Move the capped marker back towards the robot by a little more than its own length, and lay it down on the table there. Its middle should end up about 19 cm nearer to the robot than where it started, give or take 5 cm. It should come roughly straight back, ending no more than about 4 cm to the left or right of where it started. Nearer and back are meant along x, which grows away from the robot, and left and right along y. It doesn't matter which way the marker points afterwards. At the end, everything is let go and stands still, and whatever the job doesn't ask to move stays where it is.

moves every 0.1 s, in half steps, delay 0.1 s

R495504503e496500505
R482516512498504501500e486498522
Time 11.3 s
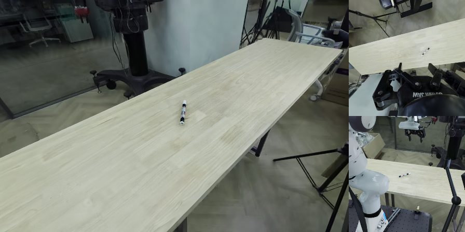C538 R563486372498598519412507452088e617409252

R459536528497510502500e470498545
R431562544495516503500e448500576
R399590561492524506500e425504606
R375618572490528507500e404514633
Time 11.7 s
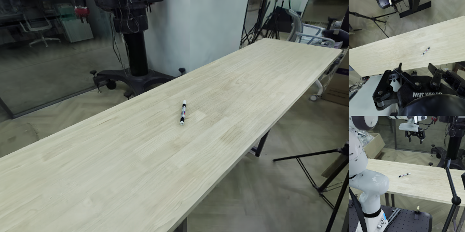C538 R558493376498598518410506457088e612409259

R360646578487534506500e387530651
R350674578486536505500e372548661
R349698573486540505500e365570664
R350718563486542505500e360590657
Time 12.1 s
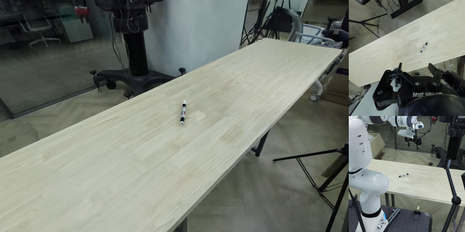C538 R538516383498599512404502472088e598414278

R358730550488544503500e360610646
R369736535487544502500e364624631
R382734522488542501500e373634612
R397724509490540500500e387636593
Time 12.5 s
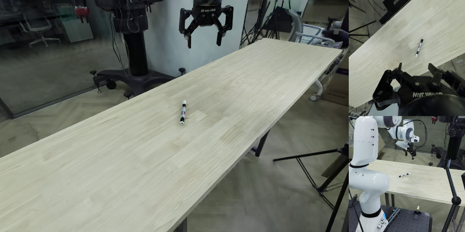C538 R520552386500600504400500492088e580428297

R412706499493536500500e403632575
R428676493494532502500e422618555
R444638492497526502500e440598540
R458590499498520501500e459570525
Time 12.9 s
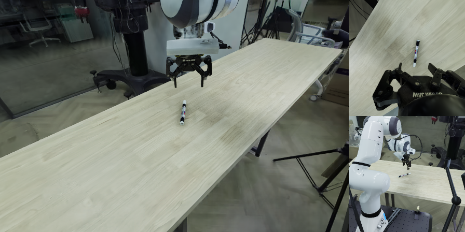C538 R511582383501600500400501507088e568444306

R470544506499514503500e477540513
R478512510499510503500
R482496510499506503500
R487494506
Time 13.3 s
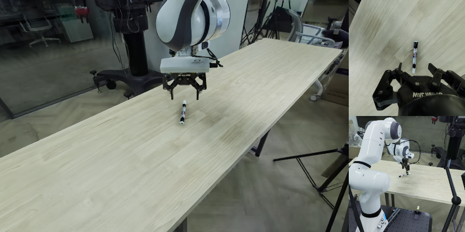C538 R508588383501600500401501511088e564450309

R491496501
R493498500
R494500499
R496500498
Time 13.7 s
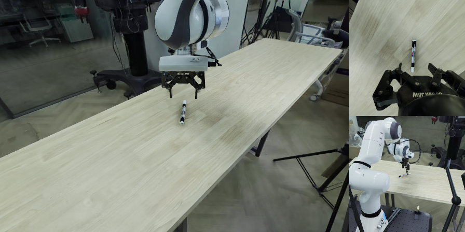C538 R507587384500600500401500512088e564450309

hold
hold
hold
hold
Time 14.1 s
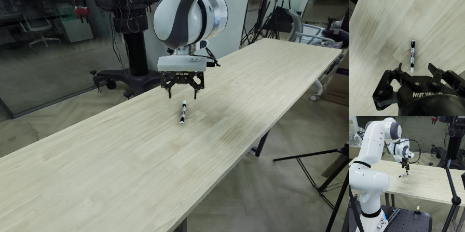C538 R507587384500600499401500513088e564450309

hold
hold
hold
hold
hold
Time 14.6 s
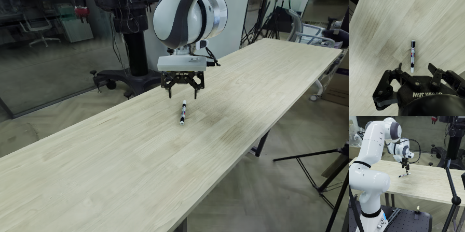C538 R507587384501600499401501513088e564451309

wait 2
R502520499
R503536498
R505548497
R501540502
R497536507
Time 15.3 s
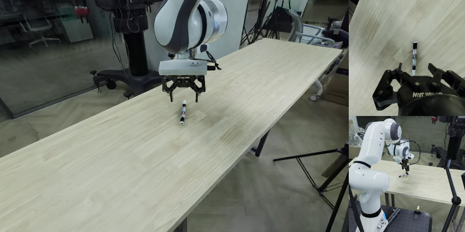C538 R509592382502600497401503513088e563453310

R492530510505500504500
R493526512506500506500
R492526510506500506500
R492526510505500504500
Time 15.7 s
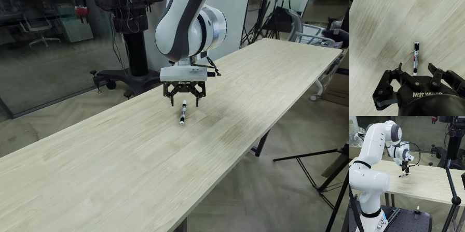C538 R509595382503600498401503513088e562455310

R492524510505500504500
R492524510505500504500
R491518511505500504460
R492514510503500505460
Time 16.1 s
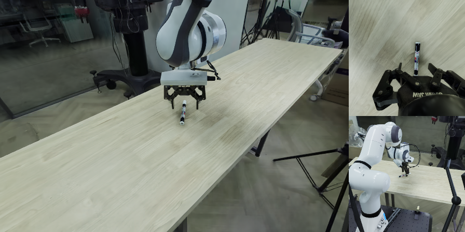C538 R509598382503600498401503513087e561457311

R491508511504500507460
R492506510504500507460
R492504510505500504460
R493504507503500505460
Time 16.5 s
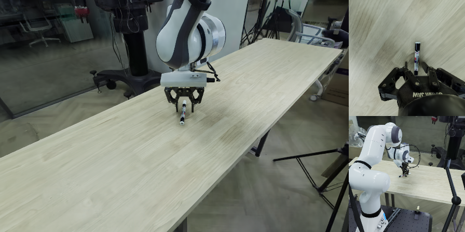C538 R508599382502600498401502513045e561458311

R494504506503500505460
R497504502502500503465
R498502501501498502474
R501500497498498501484
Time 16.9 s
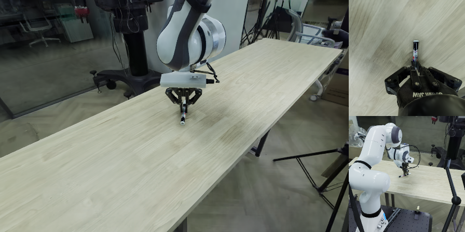C538 R508600384501600500401501513015e561458312

R501500497498498501486
R501500497498498501486
R501500497498498501486
hold
hold
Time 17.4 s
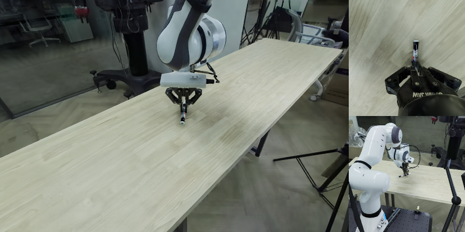C538 R508600384500600500401500513014e561458312

hold
hold
hold
hold
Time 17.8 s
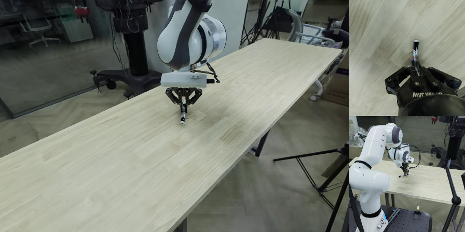C538 R508600384500600499401500512014e562457312

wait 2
R506478491
R513458487
R535436462
R557416442
R572418427
R580426419
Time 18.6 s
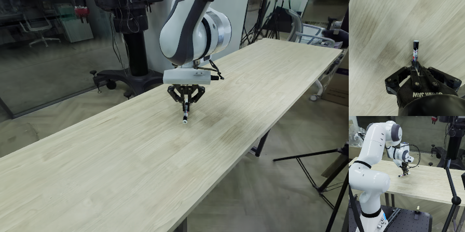C538 R512594379500600499401500512014e564451309

R584440417
R566456436
R566466436
R566472436
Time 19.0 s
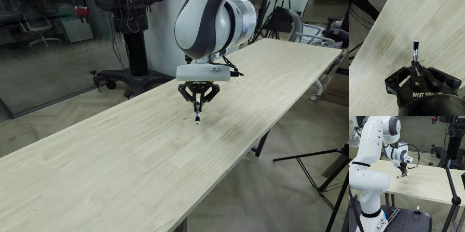C538 R521589368501600498401501512014e569440304

R574476431
R558476446
R558484446
R560490445
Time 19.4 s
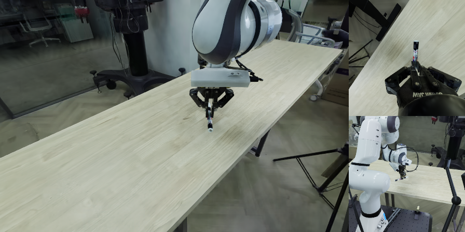C538 R529589360501600498401501512014e572435301

R563498443
R552498452
R540506466
R526512478
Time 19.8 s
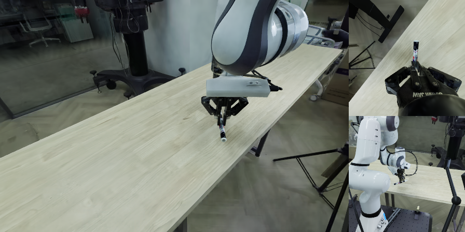C538 R537592352502600498401502511014e573433300

R519516485
R513518491
R511520498
R507514503
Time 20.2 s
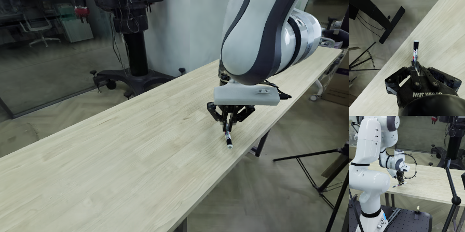C538 R540594348501600498401501511014e574433300

R502514506
R501514509
R498516508
R498518511
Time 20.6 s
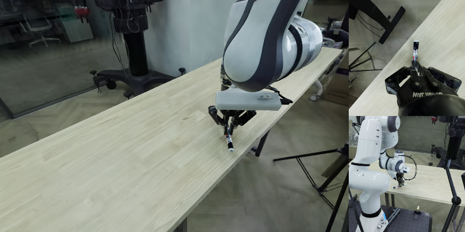C538 R541597347501600498401501511014e573435302

R498518511
R497512514
R496506515
R494502516
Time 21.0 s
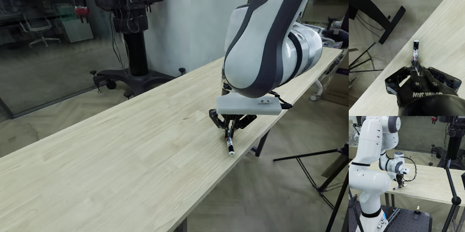C538 R542599347501600498401501511014e572436303

R492500517
R493500514
R495500511
R499502506
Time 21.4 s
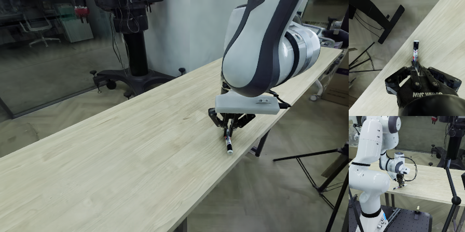C538 R541599349500600499401500512014e572436303

hold
hold
hold
hold
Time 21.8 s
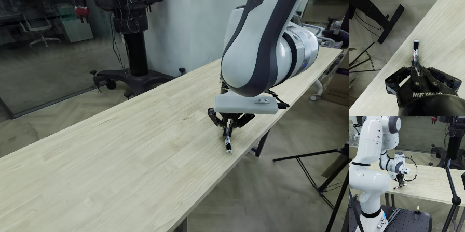C538 R541599349500600499401500512014e572437303

hold
R500496500502500499539
R500496500502500499539
R500494500500500500540
R502494499500500500540
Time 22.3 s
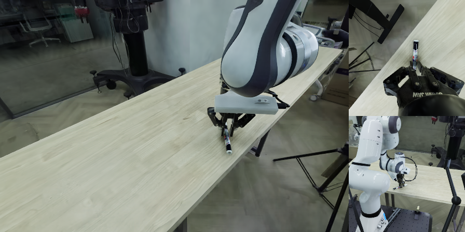C538 R541599349500600499401500512034e572437303

R501470497500500500540
R501446497500500500540
R501404497500500500536
R506368491499500498526
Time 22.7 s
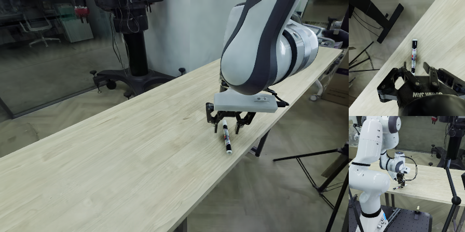C538 R539596351499600501401499512071e574434301

R513356484498500497517
R517356479497500495508
R521396474497500495500
R523436473497500495500
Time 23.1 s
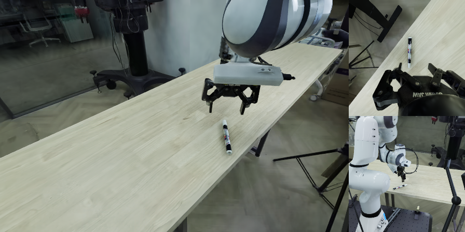C538 R538580352498600501401497512088e579426294

R524470474497502492500
R523490477497500492500
R520494479497502492500
R518494483497502492500
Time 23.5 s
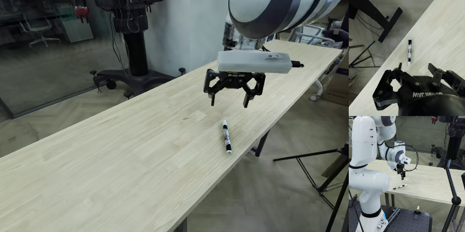C538 R539575351498600500401498512088e583422290

R513492487498502494500
R506490491
R502490496
R501494497
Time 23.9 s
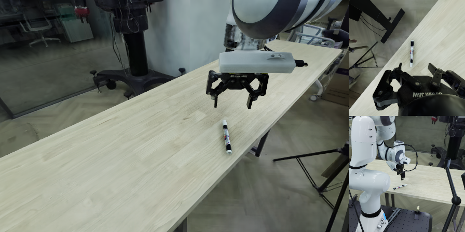C538 R540574349501600500401501512088e583421289

hold
hold
hold
hold
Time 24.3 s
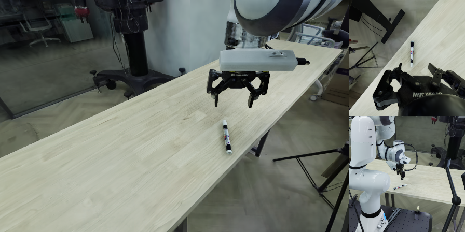C538 R541574349501600500401501513088e584420288

R499502503
R499502503
R499502503
R499502503
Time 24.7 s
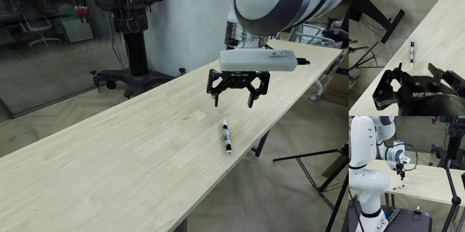C538 R541574349501600500401501513088e584420288

R499502503
R499502503
R499502503
R499502503
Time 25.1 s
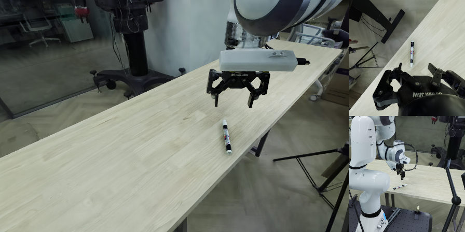C538 R541574349501600500401501513088e584420288

R499502503
R499502503
R499502503
R499502503
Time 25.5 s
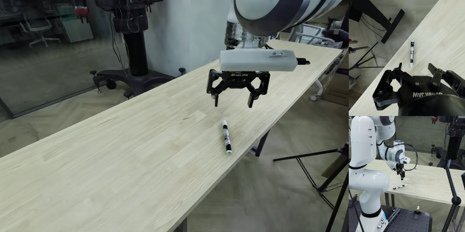C538 R541574349501600500401501513088e584420288

R499502503
R499502503
R499502503
R499502503
done
